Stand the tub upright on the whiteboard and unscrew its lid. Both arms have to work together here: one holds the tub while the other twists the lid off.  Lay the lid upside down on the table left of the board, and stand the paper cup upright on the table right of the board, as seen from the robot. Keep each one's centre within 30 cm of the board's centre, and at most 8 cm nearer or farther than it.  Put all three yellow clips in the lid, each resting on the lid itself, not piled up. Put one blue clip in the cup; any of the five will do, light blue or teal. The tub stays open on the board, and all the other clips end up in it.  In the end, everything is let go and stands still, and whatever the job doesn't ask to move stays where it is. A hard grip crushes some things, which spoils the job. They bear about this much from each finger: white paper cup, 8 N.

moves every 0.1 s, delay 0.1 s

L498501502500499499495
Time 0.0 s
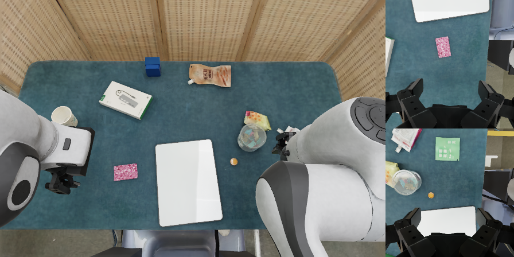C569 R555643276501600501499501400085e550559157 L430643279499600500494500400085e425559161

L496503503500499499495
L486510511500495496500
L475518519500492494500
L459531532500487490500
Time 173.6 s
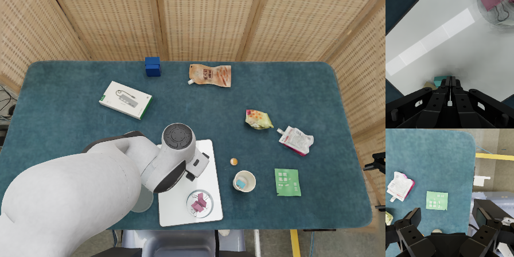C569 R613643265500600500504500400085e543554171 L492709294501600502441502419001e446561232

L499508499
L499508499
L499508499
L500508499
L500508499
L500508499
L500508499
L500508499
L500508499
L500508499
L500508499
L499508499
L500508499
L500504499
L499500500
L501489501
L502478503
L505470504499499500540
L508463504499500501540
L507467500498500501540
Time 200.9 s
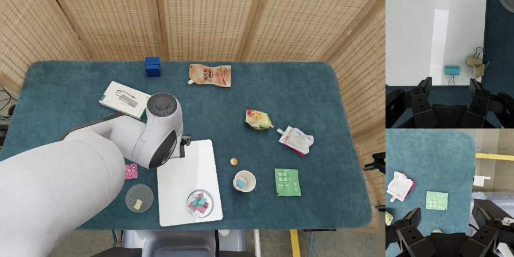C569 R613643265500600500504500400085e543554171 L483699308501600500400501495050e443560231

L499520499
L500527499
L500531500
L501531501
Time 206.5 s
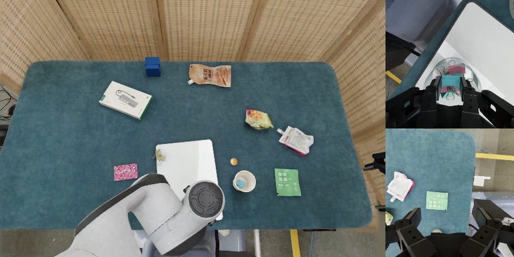C569 R613643265500600500504500400085e543554171 L506698257501600500439500579028e442553208

L495498500
L496498500
L498497500
L499498500
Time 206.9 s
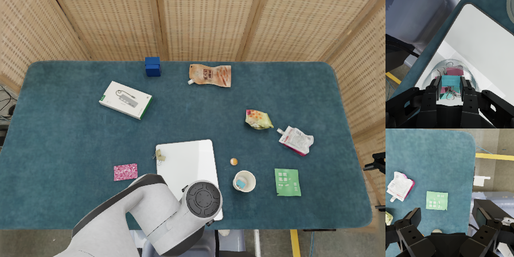C569 R613643265500600500504500400085e543554171 L505698257501600500439500580028e442553208

hold
hold
hold
hold
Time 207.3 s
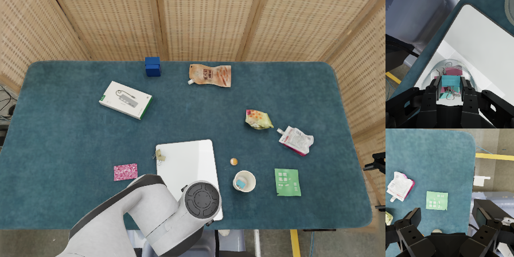C569 R613643265500600500504500400085e543554171 L505698257501600501439500580028e441552207

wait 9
L501500499499500500514
L501500499499499500506
L501487499499499500506
L500474500
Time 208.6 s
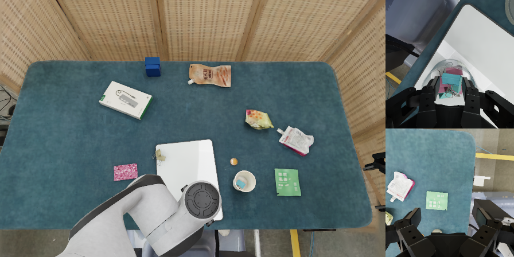C569 R613643265500600500504500400085e543554171 L505698257501600500439500579034e440552206

L491452510499495501500
L482434519500490501500
L465440537500481500500
L451453550501474499500
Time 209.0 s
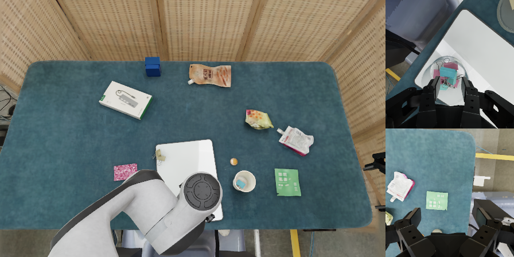C569 R613643265500600500504500400085e543554171 L502685262501600500433501574034e435551201

L437473561500467500500
L430488567498462500500
L433496565498462501511
L439499563498464502511
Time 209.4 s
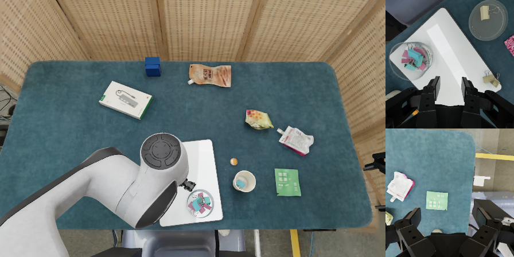C569 R613643265500600500504500400085e543554171 L483678281504600501412504548038e429551198

L456506549498472502508
L469513537498479503500
L485535522498487503500
L495553513499492503500
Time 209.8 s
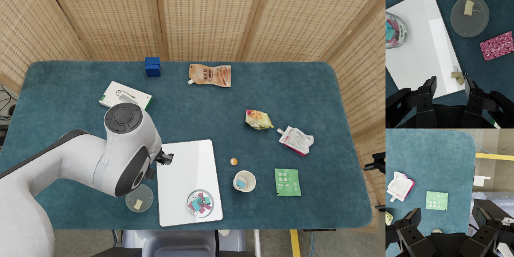C569 R613643265500600500504500400085e543554171 L470681293505600500403505526045e430551206

L500558509500496503500
L500557506500497502500
L501539505500498502500
L502521504
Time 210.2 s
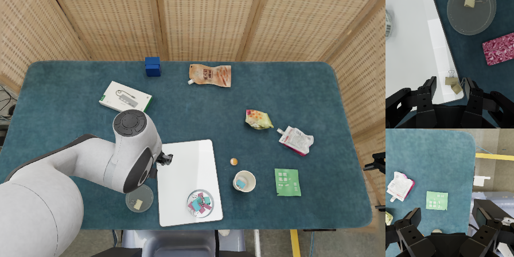C569 R613643265500600500504500400085e543554171 L470697294503600499403503524045e435553217

L503506505
L504498507
L504496507
L503497505
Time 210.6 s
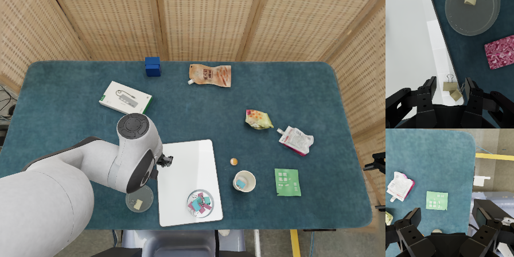C569 R613643265500600500504500400085e543554171 L470699294503600498403503523045e437555220

L502498503
L501499502
hold
hold
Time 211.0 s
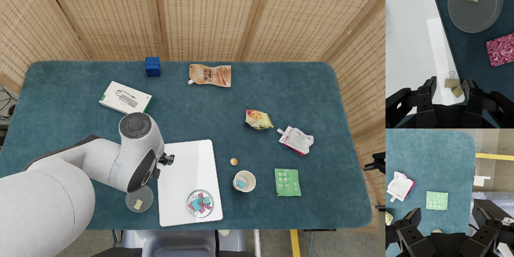C569 R613643265500600500504500400085e543554171 L471698295502600500403502522045e437555220

hold
hold
hold
hold
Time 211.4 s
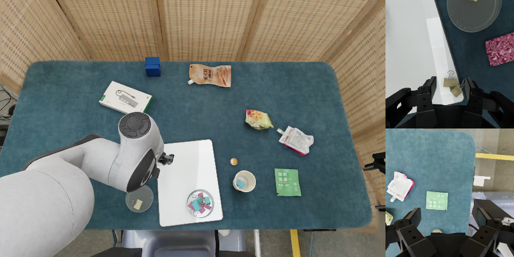C569 R613643265500600500504500400085e543554171 L470698295502600500402502522045e437555220

hold
L501503499500500500487
L500506499500500501487
L500514499500500501490
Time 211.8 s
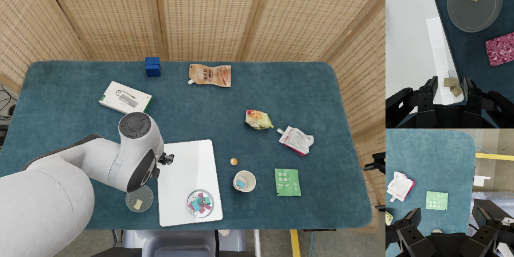C569 R613643265500600500504500400085e543554171 L470699295502600500403502522033e437555221

L500522499500500502500
L501527498
L501530498
L501528499
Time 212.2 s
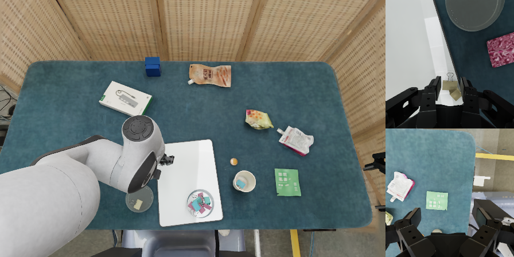C569 R613643265500600500504500400085e543554171 L470704295501600500403501522032e438556225

L501526500
L501519501
L501513502
L502507502
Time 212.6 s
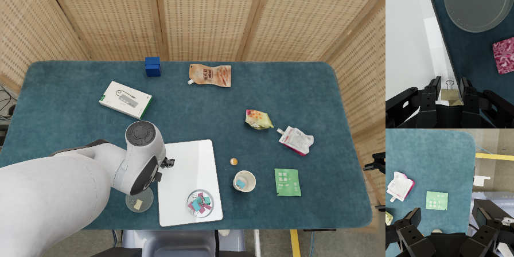C569 R613643265500600500504500400085e543554171 L470710294501600500403501522032e440558229

L501504502
L501502502
L501502502
L501502502
L501502501
L500502501500500500469
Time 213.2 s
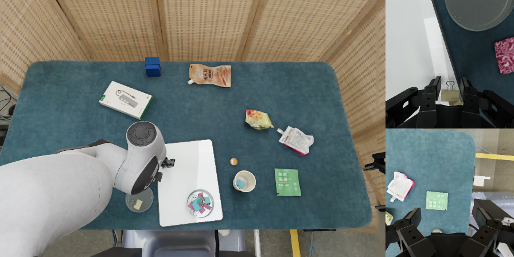C569 R613643265500600500504500400085e543554171 L470711295501600500402501522032e441559231

L500501500500500500469
L500501500500500500473
L500500500500500500482
L500500500500500500485
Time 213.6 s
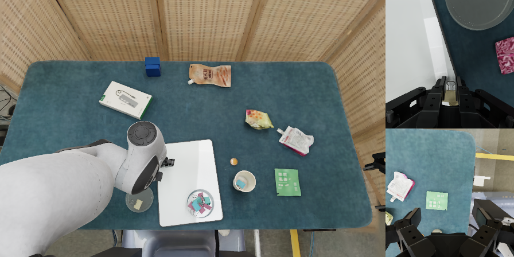C569 R613643265500600500504500400085e543554171 L471711295501600500402501522015e441559231

L500500500500500500485
L500500500500500500485
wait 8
L499500497
L499499494
L498499490
L497499485
L495498482
L495498479
L495485480
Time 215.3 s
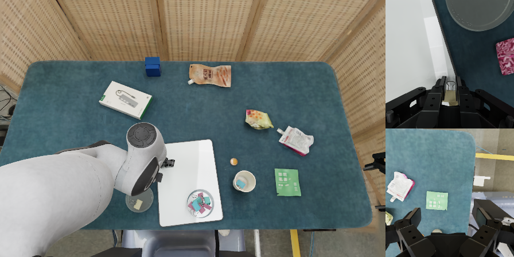C569 R613643265500600500504500400085e543554171 L471711294501600501403501522015e441559230

L495471483
L492451476499492502490
L489434468497485504490
L481440442493468507490
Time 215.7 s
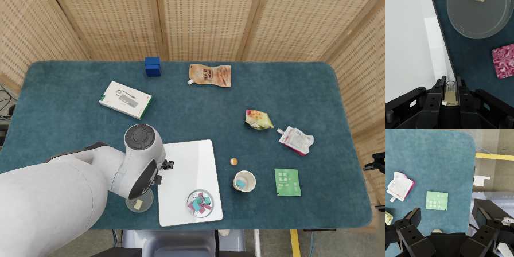C569 R613643265500600500504500400085e543554171 L470704291500600499401500516015e438556222

L473452420490453510490
L471472418490454509490
L473486425491459508490
L481505448494473504490
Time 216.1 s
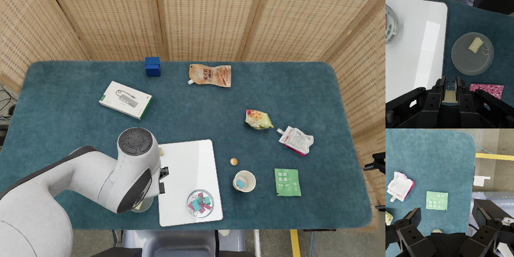C569 R613643265500600500504500400085e543554171 L464694273494599489404491474015e431551206

L488518467496485502490
L493532481497493501490
L497542489498496500490
L499542492498497500490
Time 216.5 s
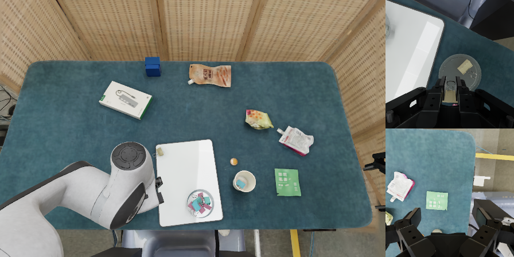C569 R613643265500600500504500400085e543554171 L461699266493599486408489463015e431551205

L499538494
L499525495
L500513497
L500505499
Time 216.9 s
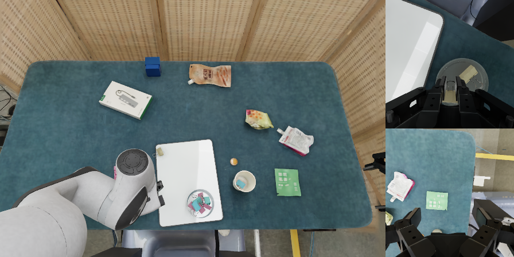C569 R613643265500600500504500400085e543554171 L461709265493599484408488462015e435553214

hold
hold
hold
hold
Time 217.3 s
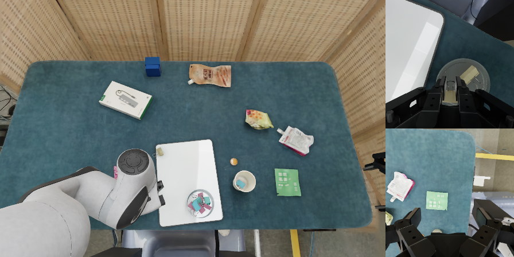C569 R613643265500600500504500400085e543554171 L461709265493599485408488462015e436553215

hold
hold
hold
hold
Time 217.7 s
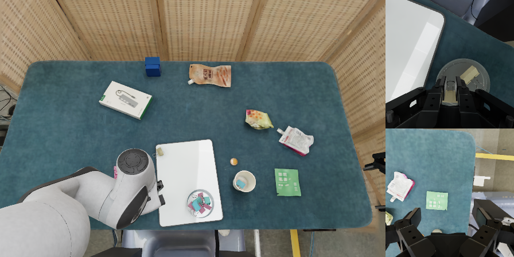C569 R613643265500600500504500400085e543554171 L461709265493599484409488461015e436553215

hold
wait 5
L500499497500506499490
L500499495500511499490
L500499494499514498490
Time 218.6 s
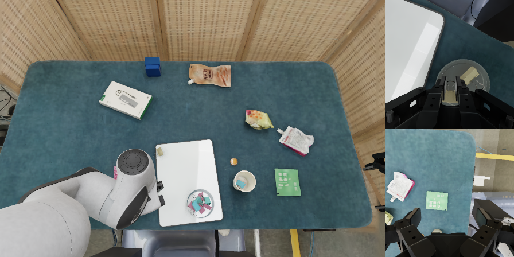C569 R613643265500600500504500400085e543554171 L461709264493598484407488464015e436553215

L500498494500515498490
L500498496500511498490
L500497497501507498490
L501497499501504499490
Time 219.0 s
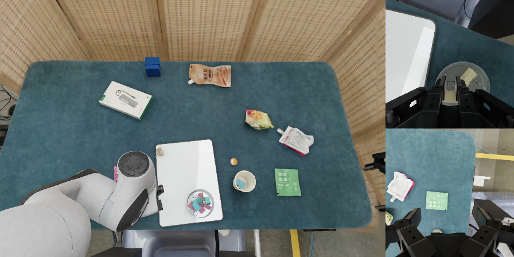C569 R613643265500600500504500400085e543554171 L461710263493598483404489474015e436553215

L501497500501503499490
L501497500
L501498500
L501498500
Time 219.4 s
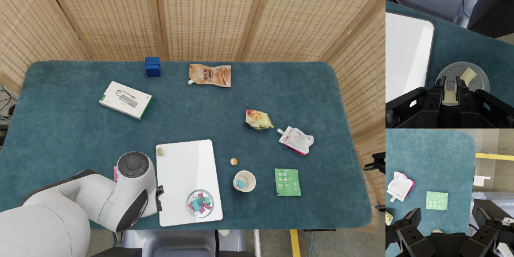C569 R613643265500600500504500400085e543554171 L461709263493598484404489476015e435553214

L501498500
hold
hold
hold
